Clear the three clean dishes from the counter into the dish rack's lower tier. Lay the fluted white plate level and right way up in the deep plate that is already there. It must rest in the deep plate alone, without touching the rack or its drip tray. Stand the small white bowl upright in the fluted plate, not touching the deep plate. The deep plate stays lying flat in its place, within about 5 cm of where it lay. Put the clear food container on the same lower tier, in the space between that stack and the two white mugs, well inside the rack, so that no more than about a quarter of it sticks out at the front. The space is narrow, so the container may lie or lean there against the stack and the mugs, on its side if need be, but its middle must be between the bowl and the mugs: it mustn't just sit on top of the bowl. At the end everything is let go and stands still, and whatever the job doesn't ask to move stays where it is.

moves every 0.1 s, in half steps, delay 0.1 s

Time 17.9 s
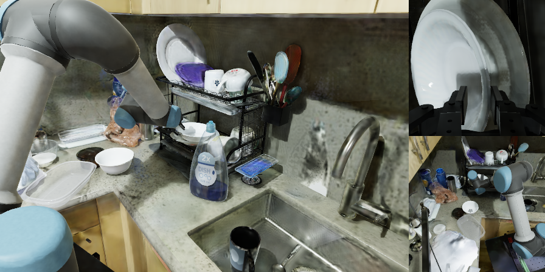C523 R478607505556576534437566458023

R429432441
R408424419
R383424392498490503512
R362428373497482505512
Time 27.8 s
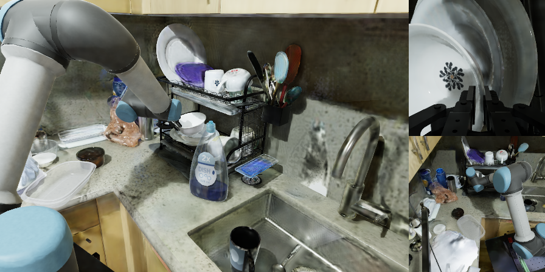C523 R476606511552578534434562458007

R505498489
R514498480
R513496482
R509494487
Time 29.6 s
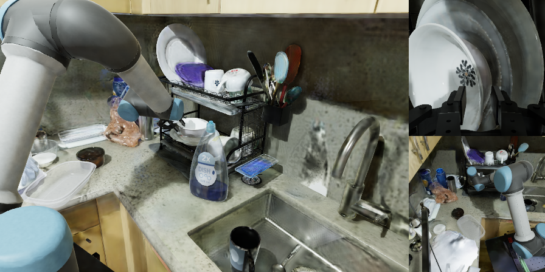C523 R478605510551579534434562458026

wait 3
R492492497
R487484494
R472466481
R458452469
R433440442
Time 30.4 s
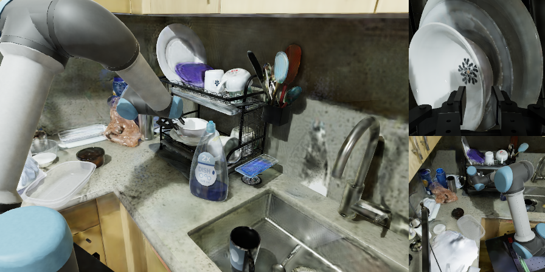C523 R477602509552578535434562458026

R412434420
R391436398494502505514
R376442385487504508514
R373462385475508519514
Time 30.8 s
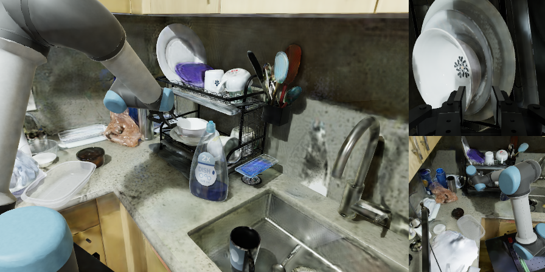C523 R467594501551579534433561458026

R375482392463512525514
R384502405453516533500
R391518415444520539500
R394526422438522544500
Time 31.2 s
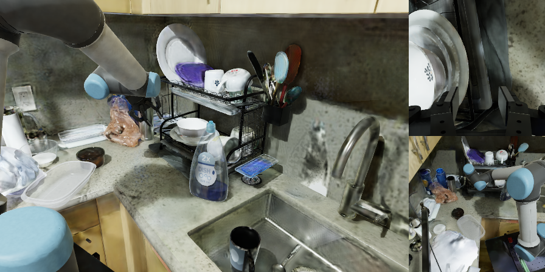C523 R453591489544587521426549453040

R396530425434524547500
R392534425426526551500
R387540421422528553500
R380542420417530557500
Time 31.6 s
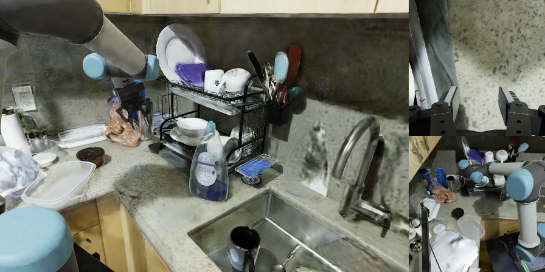C523 R439595479524596488414516452040

R376544416413532559500
R371546416412532561500
R371548416412532561500
R374558418418530555500
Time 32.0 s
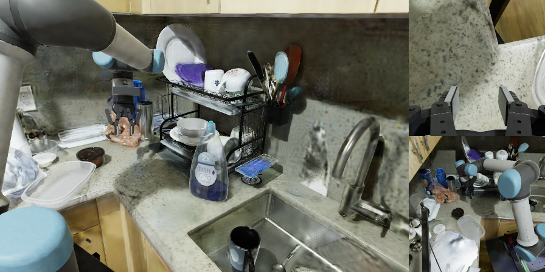C523 R426599470501591458409483462040

R379568421426528551500
R397576434445522537500
R414582445460516526500
R437574461477508516500
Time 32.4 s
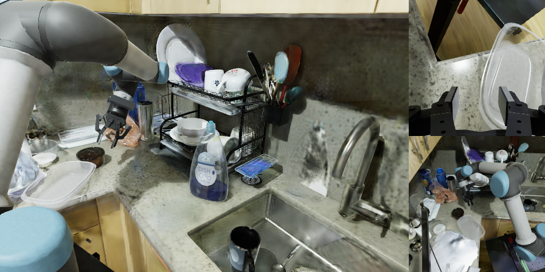C523 R410607460476570433413454483040

R454564471486504510500
R470546479492502504500
R482532487
R490522490
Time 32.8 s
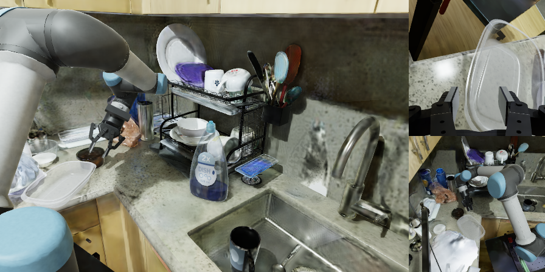C523 R405612457472566430414450487040

R495516494
R496514495
R496512495
R496510495
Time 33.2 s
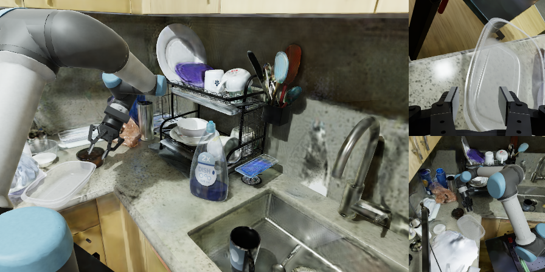C523 R405614457472565430414450487040

R497508498
R498504499
hold
hold
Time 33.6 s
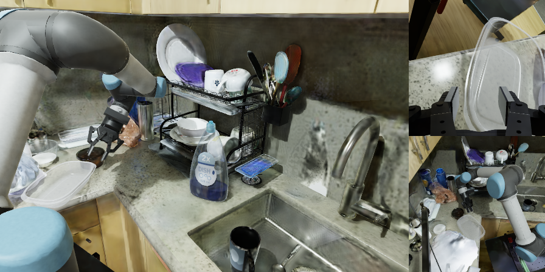C523 R404615456472565429415450488040

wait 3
R499508497
R498518496
R495540487
R490558479
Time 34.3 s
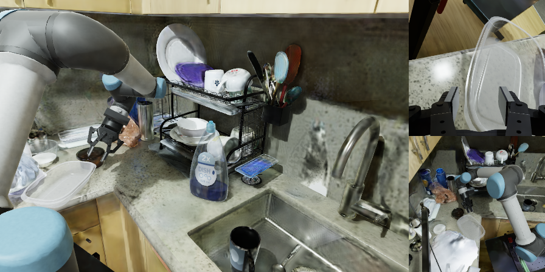C523 R404616456472565429415450488040

R487564469
R483564461
R485552463
R485542465
